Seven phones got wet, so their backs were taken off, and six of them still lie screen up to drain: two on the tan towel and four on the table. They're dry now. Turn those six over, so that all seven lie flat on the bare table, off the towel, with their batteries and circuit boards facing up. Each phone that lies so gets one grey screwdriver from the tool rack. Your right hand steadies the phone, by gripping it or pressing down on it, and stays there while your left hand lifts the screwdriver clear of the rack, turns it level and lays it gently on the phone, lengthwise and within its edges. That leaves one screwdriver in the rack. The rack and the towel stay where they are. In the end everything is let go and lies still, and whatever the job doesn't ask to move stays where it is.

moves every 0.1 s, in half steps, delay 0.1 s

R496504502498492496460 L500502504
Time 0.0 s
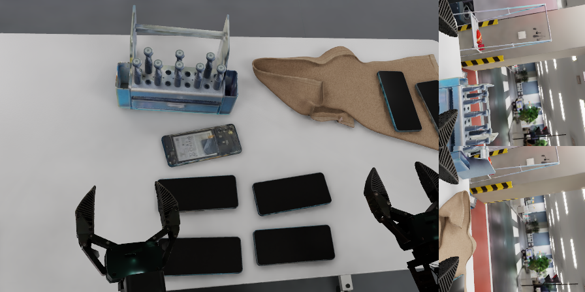C565 R601672327476506597596513523095e618655179 L484670310484500599598513516094e496651163

R492506503497484494460 L499504508498500498500
R475516515497476488460e586500535 L500512532494498497500e460520525
R456532523492470485460e605500555 L502514552493498495500e449532544
R440538525492470487460 L509508561496502496460
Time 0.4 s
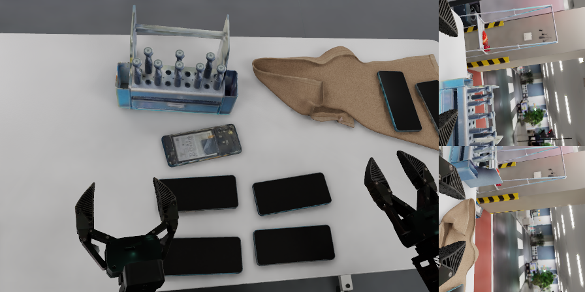C565 R596677330462513591592507538051e627656185 L483672316482504598598512517094e493654167

R436534525495476491460 L504516556496500496460
R438536525495478491462e535512561 L502518552496500496460e464526552
R438530525495480491475e531510563 L504518550494500497460e452522554
R438530523495480491489 L506516550494500499466
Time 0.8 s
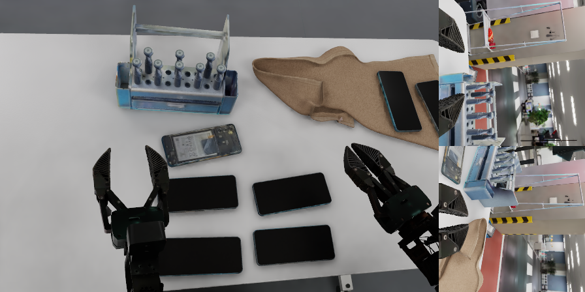C565 R584684334448519584585503552000e636658197 L483676326482509598598510517050e487660177

R432530524495480491500 L508516549496500496476
R436530523495482491500 L505518546495500494487e468516552
R432526524495482491500 L505518544493500495495e456512553
R432528524495482491500 L505516544494500499500
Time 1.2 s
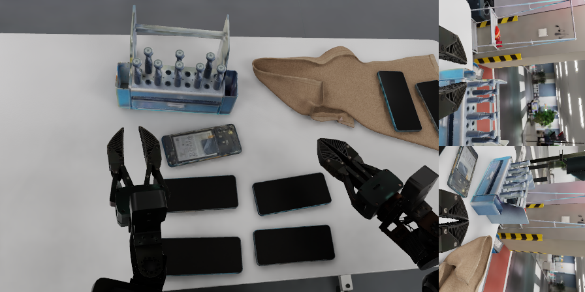C565 R571690339439526575578500563000e637660209 L484680336482514597598508517027e482663187

R432526524495480492500 L507516542494500497500
R434528521493480491500 L504518540494500497500e479508549
R434528521493480491500 L504516540494500497500e471504549
R432524520495480491500 L504516538492500497500
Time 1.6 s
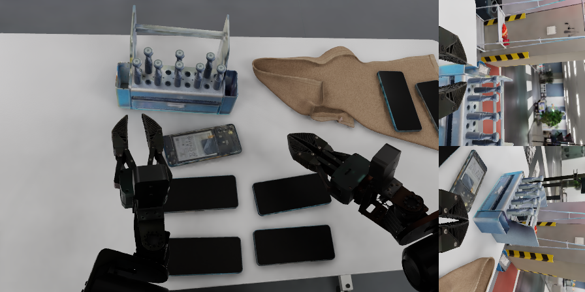C565 R557696343431534565568499573000e635662222 L485684343482519596598506517026e479665196

R434528519493480489500 L506516536491498495500
R436524517493480491500 L504514534493498495500
R461510514497488494500 L502508522e477498531
R469514509497488494500 L500506518496500496500e469496530
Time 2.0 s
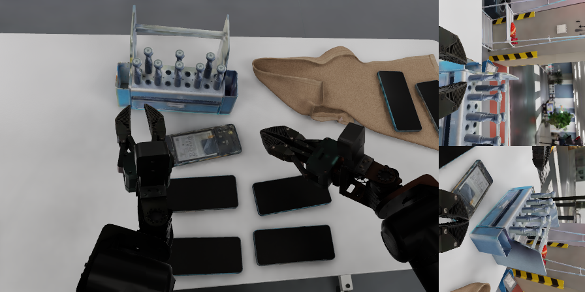C565 R546700346426540554559498581000e631662235 L486687349482525595598503518026e478666204

R467522508493484493500 L500508520492500497500
R465516510493484493500 L502506520494500497500
R471512509497488494500 L500504518496498496500
R481510506498492496500 L499504512e484496520
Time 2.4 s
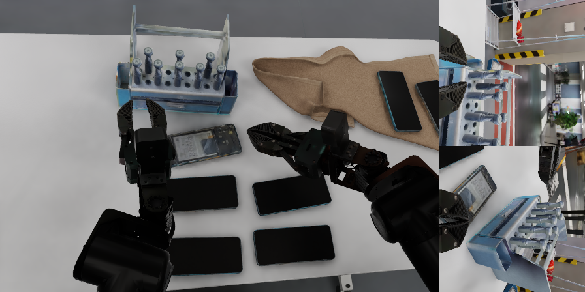C565 R541704348423546545550499587000e629660242 L486689353482530594598502518026e475666209

R486512502495490494500 L499500512496500498500e478494521
R488510503497490494500 L499502512496500498500
R489510505497490494500 L499500512496500496500
R490514501495490494500e502486532 L497502510496500496500
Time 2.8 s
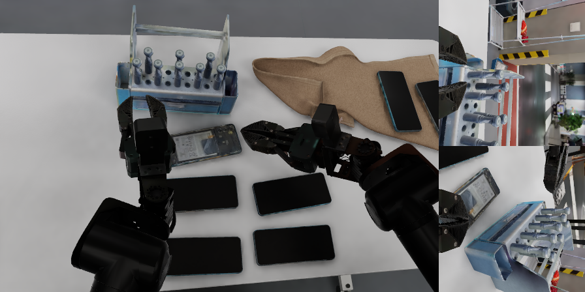C565 R538707348422550538544500590000e628658248 L486690355483533593598500518026e474665213

R490512503495490494500e502484534 L495500513496498498500
R494514503497488494500 L497502512496498498500e486494522
R496506502498494498500 L499500508e483494514
L498498504
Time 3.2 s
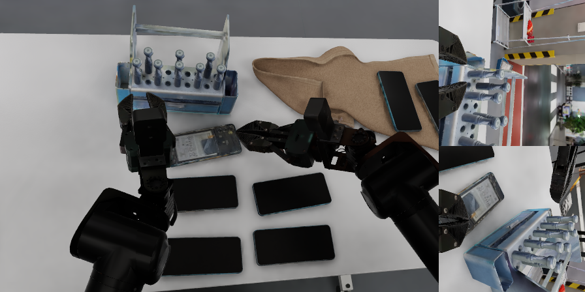C565 R537708348421553532538501592000e627656253 L485689357482536592598500519026e473665215

hold
hold
hold
R496514504 L496508523
R495528509 L494514539500502500500
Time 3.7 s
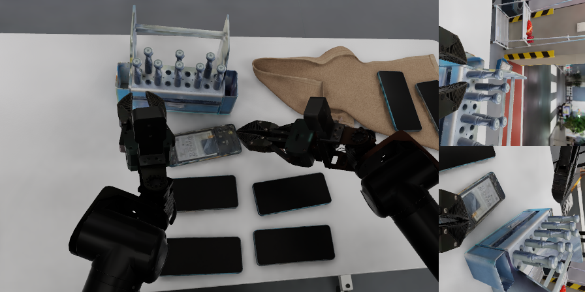C565 R537709349421553532538501592000e626656253 L485690358482536592598500519026e473665217

R495532509 L495514543
R497522506 L495510531
R496516504 L499506524
R496514502 L498502522e489492525
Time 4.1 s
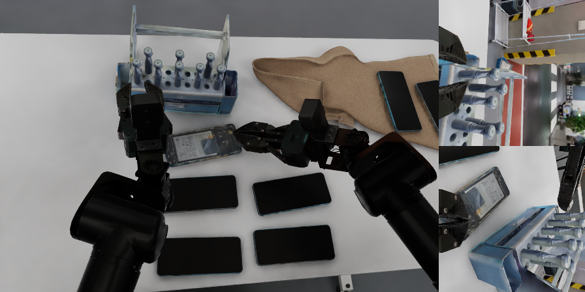C565 R536714350421553532539501592000e624656255 L484693365483536592598500518026e473664223

R498514502 L498500520e487492524
R498512502 L494500519
R498510502e505494508 L498502516
R498510500e507494507 L499500510
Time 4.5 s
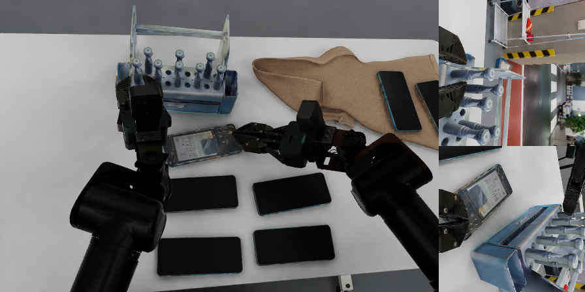C565 R535716350421552532539501592000e623656255 L483693369483536592598500519026e472663226

R502512500 L502500504
R504512500 L502500502500502498474
R502510500 L502500502500502498474e489494505
R500506502 L500500502500500500482
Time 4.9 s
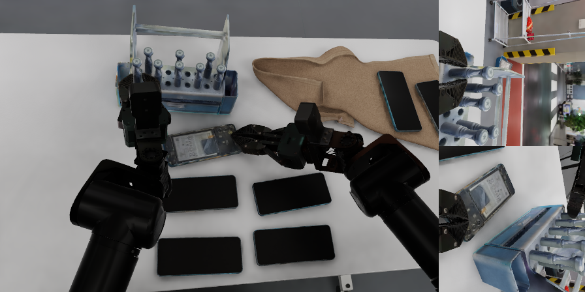C565 R536718350421553532538501592000e623655256 L484693369484536592598499518013e472663227

L498498500500500502488
L500498500500500500488
L500500500500500500488
hold
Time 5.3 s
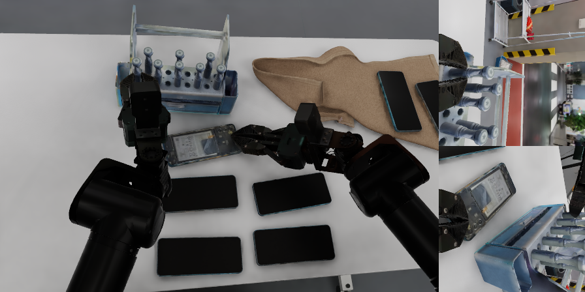C565 R536719350421553532538501592000e623655256 L484693369484536592598500518013e471662228

hold
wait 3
R500502500
R500506500
R500504500
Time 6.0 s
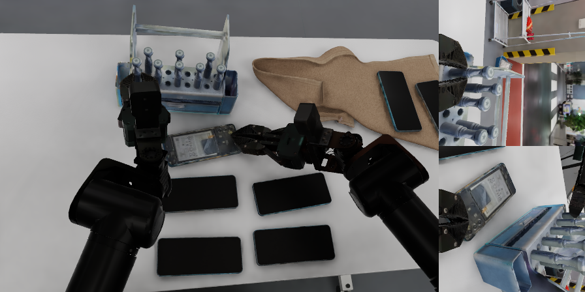C565 R536719351421552532538501592000e623655257 L484693370484536592598500518013e471662228

R502504498
R502504498
R502504498
R502504498
R502504498
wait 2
R500504498500502500540 L500482500
R500506498500502500540 L500466500
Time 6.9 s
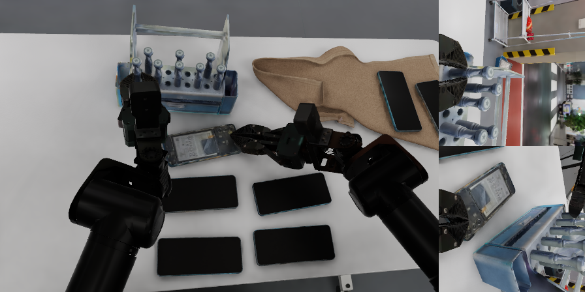C565 R536719351421552533539500592006e623655257 L484693369483536592598500518013e470662228

R500504496500500500540 L500438502
R500504498500500500531 L500426502
R500502498500500500519 L500442504
R500500498500500500510 L501468492499492488490
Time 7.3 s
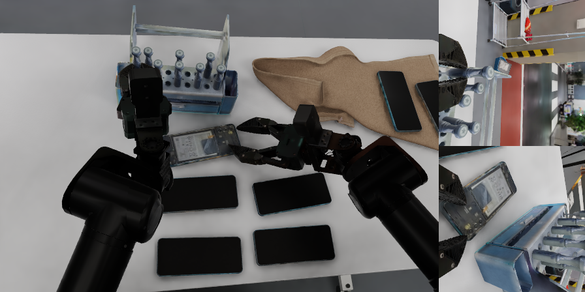C565 R536720351422553533539500592051e623656256 L484681370483536592598500518013e470662229

Re509494507 L504488477495484476490
Re509492509 L507492471494482468490
L504502465492480467490
R500498504 L502506466492480467490e523510485
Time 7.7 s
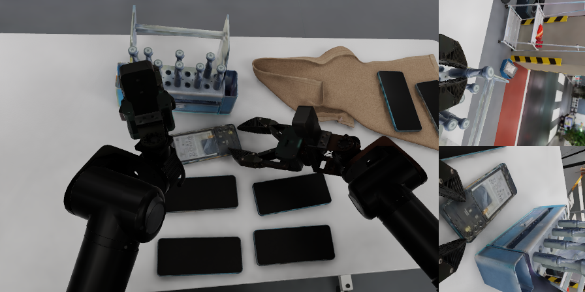C565 R535720350422553533539500592054e624655257 L484679364479544588593482531013e475664228

R500498504 L508512467492480467490e515506486
L507518469491480469490
L515524470490482467490
L515526470490482467490e519506488
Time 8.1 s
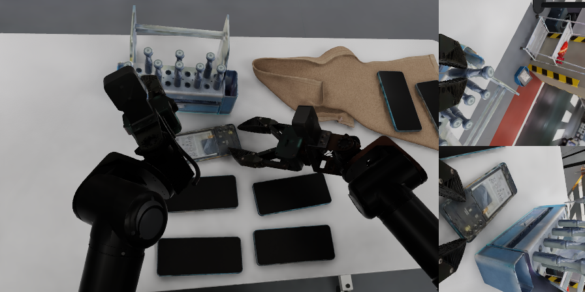C565 R535720350422553533539500592054e624655257 L486683358479554581581463545013e480665226

L517528470490480467490e509504491
L521530473489482469490
L531536474486484467490
Re507494507 L528534479486482467490
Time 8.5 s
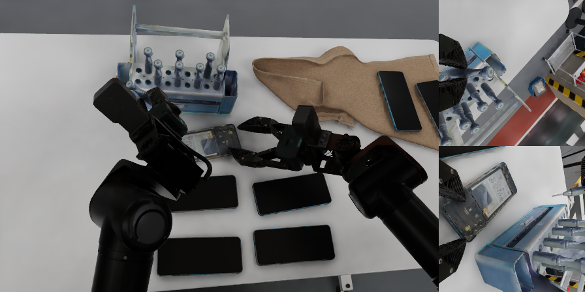C565 R535720350422553533539500592054e624655257 L490688353483565574564450559013e485666224

Re509492507 L528534479486480467490e508500501
L532532480486482467490e498500504
L534532484487484471490
L541528487487482469490
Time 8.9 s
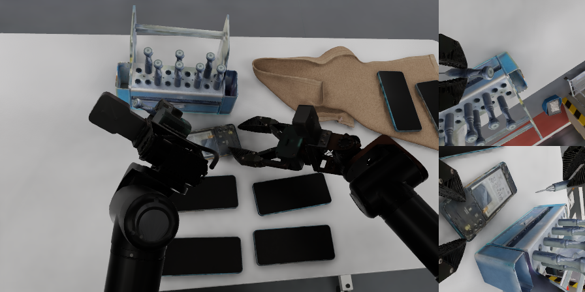C565 R535720350422553533539500592054e625654258 L496695349490575565542444572013e489667225

L541530487484482468490e517498512
L537528492484482468490e504496516
L536528494485482472490
L540528494485482470490
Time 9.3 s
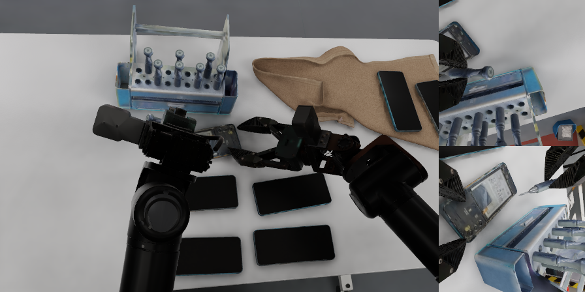C565 R535720350422553533539500592054e625654258 L503701347499584555518446582013e493666228

L540528494484482468490e498496518
L532528496485482470490e490494521
L528526499485484473490
L516516500490490485490
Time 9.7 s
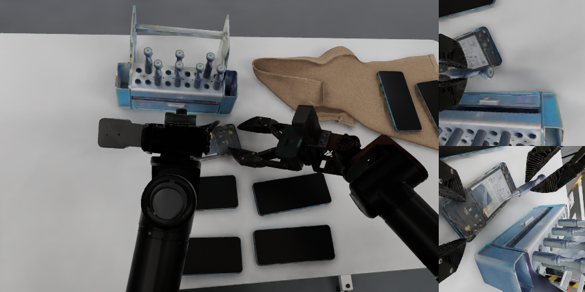C565 R535720350422553533539500592054e625654258 L510707345512588545496455589013e494665232

L514514500492490485490e487496513
L512518499490488481490e482494516
L510518499490490485490
Re507494507 L508510501495494491490
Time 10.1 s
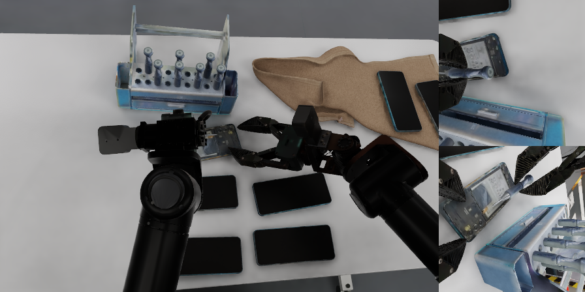C565 R535720350422553533539500592054e625654258 L513711345519589541484462591013e492664234

Re507494507 L506510501495494491490e479496510
L504512502493492489490e471494513
L500512502493494491490
L506512501493494489490
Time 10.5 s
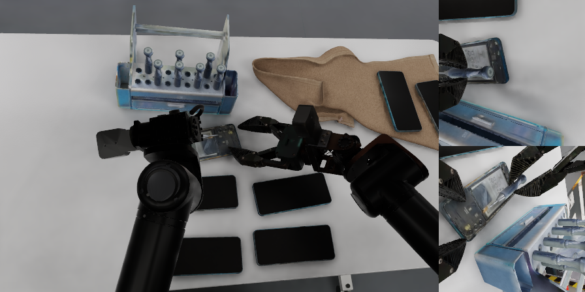C565 R536720351422553533539500592054e626653259 L514713345524590537477468592013e490664237

L504512502495492491490
L502506502497494494490e481496506
Le476496505
hold
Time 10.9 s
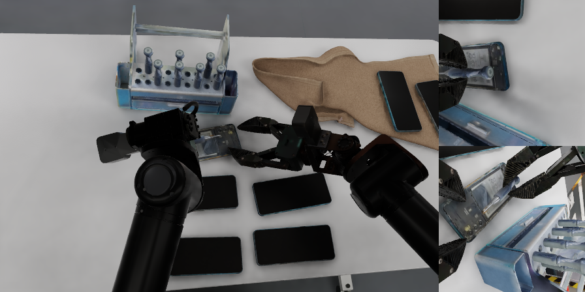C565 R535720350422553533539500592054e626653259 L514715345527590535472472592013e489663238

L502498502
hold
hold
hold
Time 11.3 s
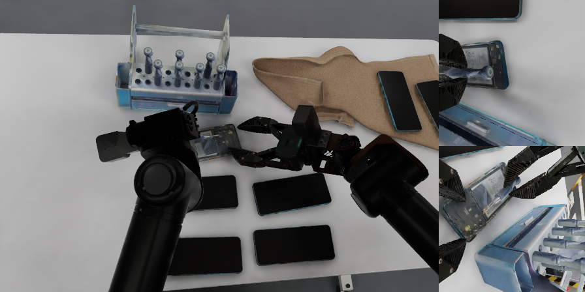C565 R535720350422553533539500592054e626653259 L514714345527589536472472592013e488663238

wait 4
L502506500
L502512500
L504516498
L504514498500498500490e470494505
L502506502500498500514e463490510
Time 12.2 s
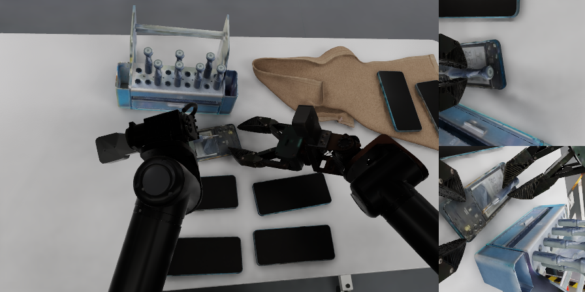C565 R535720350422553533539500592054e626653259 L515717345528589536470472591014e487663238

L497498506500502504514
L501496506500502502512
L500500502500500500506
hold
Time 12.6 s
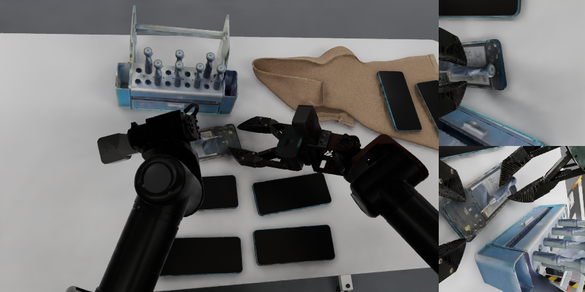C565 R535720350422553533539500592054e626653259 L514717346526589536471471591025e483662239

hold
hold
R500490500 L500502498494500499500
R500482500 L500502498490498497500
R500482500 L500498502492498497500
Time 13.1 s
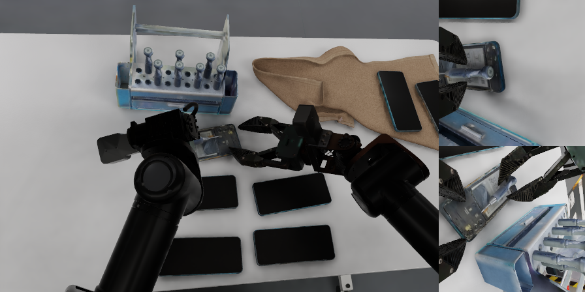C565 R536719350422553533539500592054e626653259 L514717345527590533471475592026e482661241

R498488500500500500460 L500498502490498497500e473482527
R500492500500500500460 L498500500487498495500e468476534
R498494500500500500460 L492498503490498499500
R500498500500500500471 L498500500488498497500
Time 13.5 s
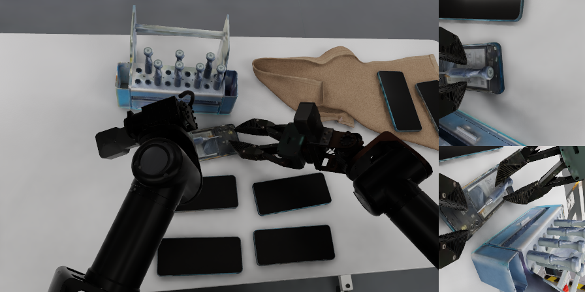C565 R536717350422553533539500592016e627653259 L514717345529592527468483593026e479658246

R500502500500500502484 L502500500490500497500e483480526
R500506500500500502495 L500498502494498499500e476480523
R500512500 L494500503
R496512498
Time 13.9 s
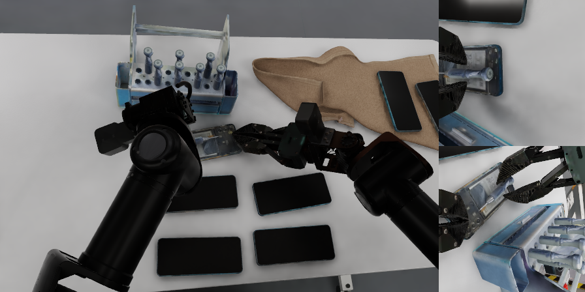C565 R536718351422553533539500592000e627653259 L514717345530593522467489594026e477655250

R496510496 L500500500500500500474
R498510496 L500498500500500500474e477486511
R498508496 L500500500498500500482e477486511
R498506496 L496500500500502502487
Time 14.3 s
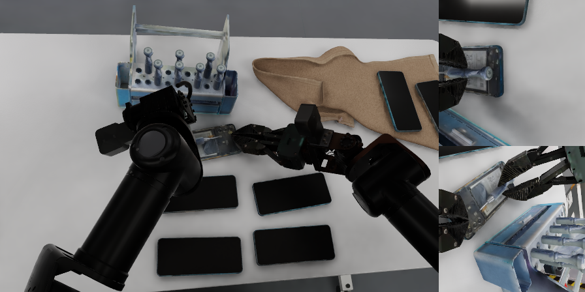C565 R536719351421552534539500592000e626653259 L514717345530593521467489594014e475654251

R498506496 L502500498500500500487
R498506496 L500502498498500500487
R500506496
R499506494
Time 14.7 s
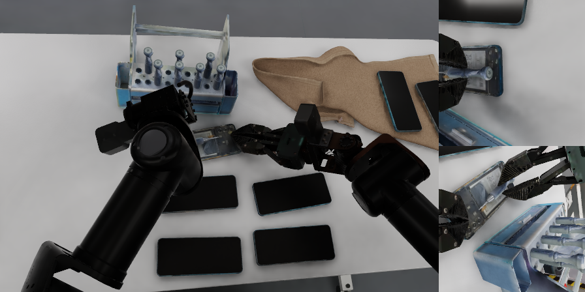C565 R536719351421552533539500592000e626653259 L514717345530593521468489594014e475653251

R500506496
R500504496
R500504496
R500504496
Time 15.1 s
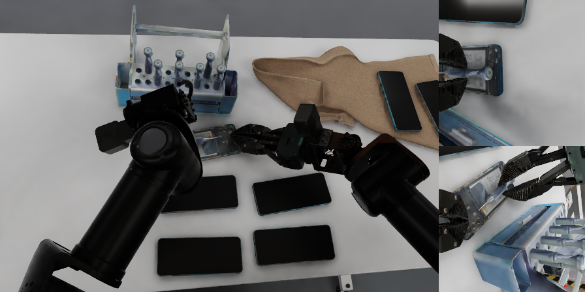C565 R535719351421552533539500592000e626653259 L514717345530593521468489594014e474653252

R500504498
R500504498
R502504498
R502504498
R502504498
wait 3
L500480500
L500460500
L498456504507508509490
L494464505512518519490
L489468505515522525490e459474511
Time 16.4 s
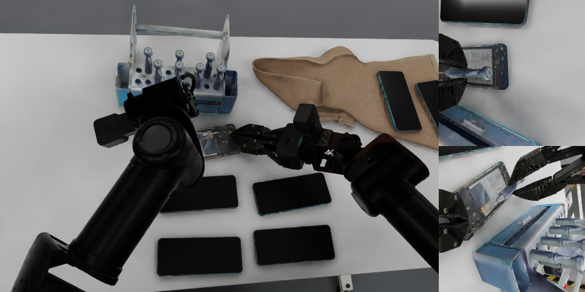C565 R535719351421552533539500592000e626653259 L513711345525594522473484595014e471650253

L479466510517524526490e453468513
L470464515517526528490
L470466515515526528490
L466464516515524527490
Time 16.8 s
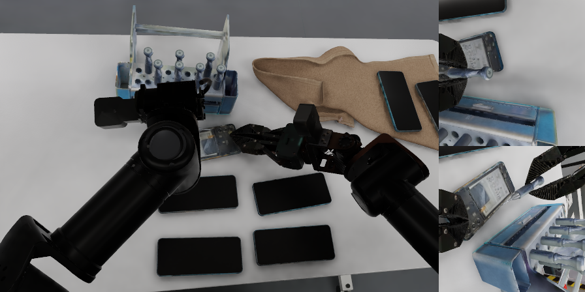C565 R535719351421552533539500592000e626653259 L507704348511595530494470595014e463645254

L462464518515524527490
L460466519515524528490e459462509
L462466518515524528490e459460509
L464464518515524528490
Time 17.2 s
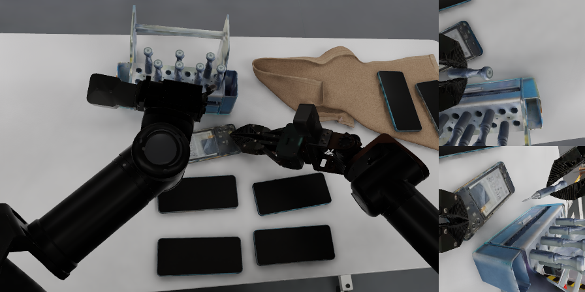C565 R535719351421552533539500592000e626653259 L498697352498592540517461591014e456640255

L464466518515524528490
L468468520515524528490
L468468520515524528490
L474470517515524528490
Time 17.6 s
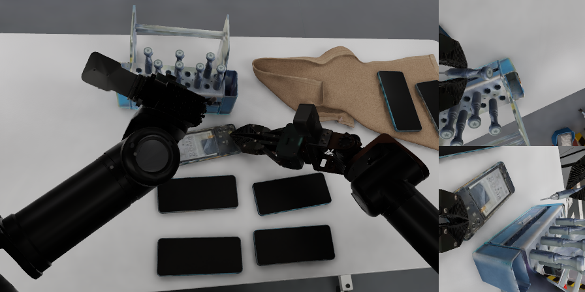C565 R535719351421552533539500592000e626653259 L491691356487585551540458581014e450634255

L476472517515522528490
L481474514515524527490
L483474514515524527490
L483476514513522529490
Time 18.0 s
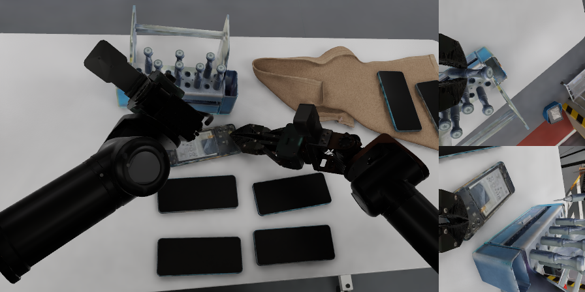C565 R535719351421552533539500592000e626653259 L486685359480575563561459568014e445630253

L489478513513522529490
L494480515515524528490
L495484513515524528490
L497488510513522529490
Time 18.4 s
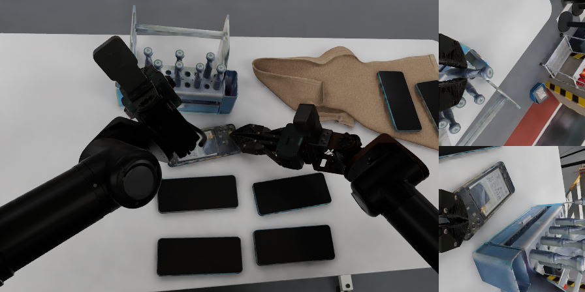C565 R535719351421552533539500592000e626653259 L484681363477563574578467553014e442628252

L499490512513522529490
L504492514513524529490
L501496512513522529490
L498500514513522529490
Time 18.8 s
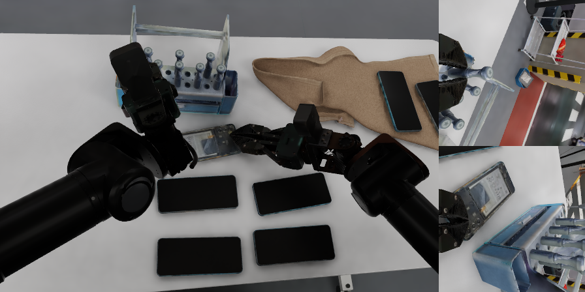C565 R535719351421552533539500592000e626653259 L484679366478550584591480536014e441626251

L500506514511520527490
L497506508508512517490
L499506508506510513490
L499506510508512515490
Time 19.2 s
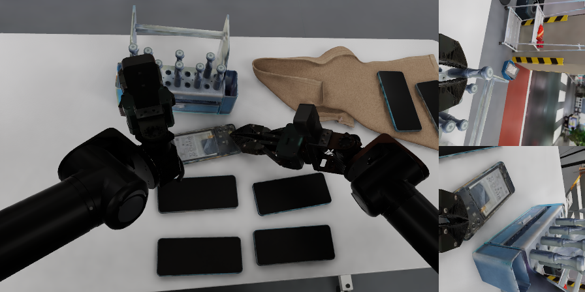C565 R535719351421552533539500592000e626653259 L484679368481541589597492524014e440626251

L499510510508514517490
L499510506506510513490
L498506502503502506490
hold
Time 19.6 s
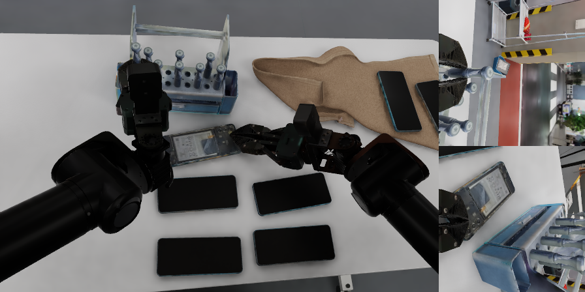C565 R535719351421552533539500592000e626653259 L483681370483536592598499518014e440626251

hold
hold
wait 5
L500514500
L500530500
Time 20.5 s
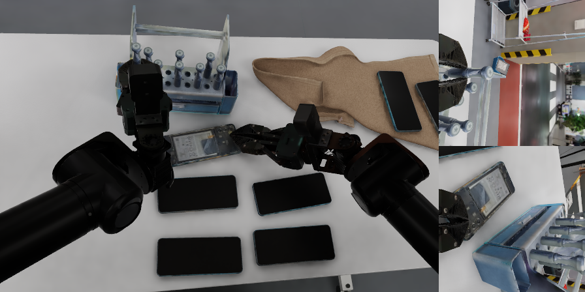C565 R535719351421552533539500592000e626653259 L484681370483535592598499518014e441627251

L502540498
L502536498
L502524498
L500520500
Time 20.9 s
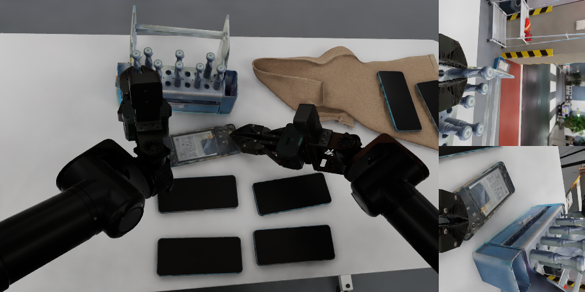C565 R535719351421552533539500592000e626653259 L484687370483536592598499519014e443630251

L500518500
L500518498
L502516500
L502516500
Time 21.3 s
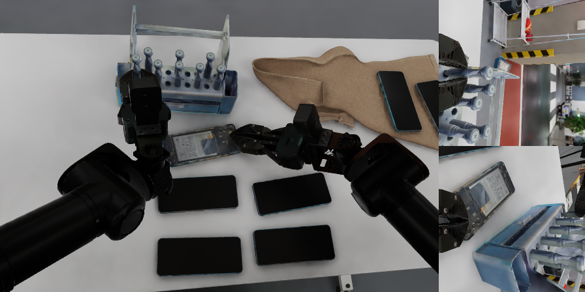C565 R535719351421552533539500592000e626653259 L484690370483535592598499519014e444631251

L502520498
L502520496
L502512496498502500514
L502506498498502500513
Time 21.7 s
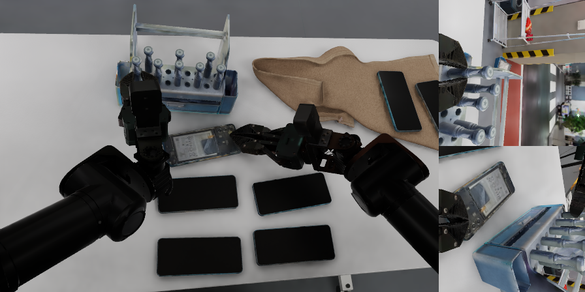C565 R535719351421552533539500592000e626653259 L484692370483535592598499518014e445632251

L500506498498500500511
L500504498498500500505
hold
hold
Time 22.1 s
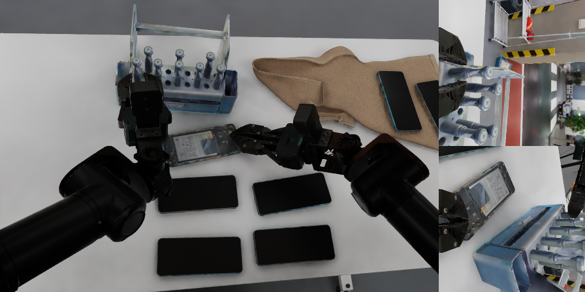C565 R535719351421552533539500592000e626653259 L484693370483536592598499518025e445632251

hold
hold
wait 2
L500498502500500500475
L498498504500500500475
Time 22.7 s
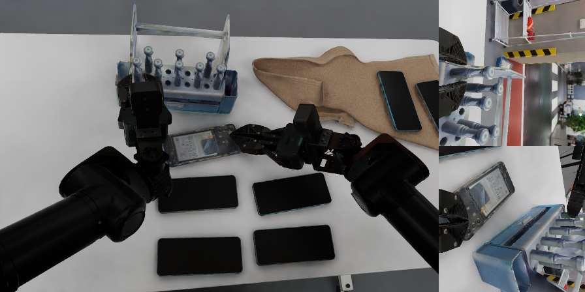C565 R535719351421552533539500592000e626653259 L484693369483536592598500518018e445632251

L498498502502500500482
L500498502502500500487
L500500502500500500487
L500500500500500500487
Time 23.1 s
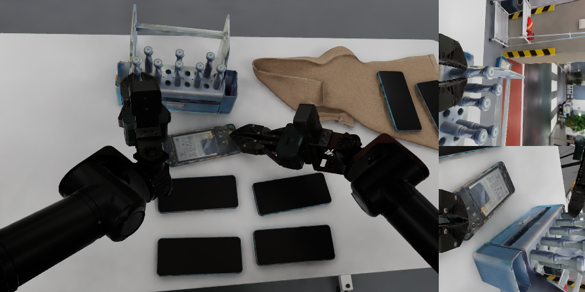C565 R535719351421552533539500592000e626653259 L484693370483536592598499518014e444631251

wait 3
L500482500
L500466500
L498438502
L500420504
L501438494501492488490
